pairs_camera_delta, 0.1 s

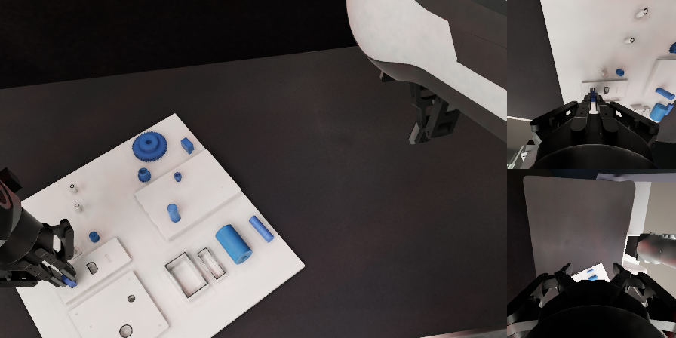R 176 -74 609, 1 50 87, 23 84 -49, 85. L -288 157 781, 28 58 77, 78 -60 16, 9. Camera 797, 0 -52 -85

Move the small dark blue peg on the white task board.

L: position x=+0 y=+2 z=+4 rotation rx=+0.0 ry=+0.0 rz=+0.0 grip=-8
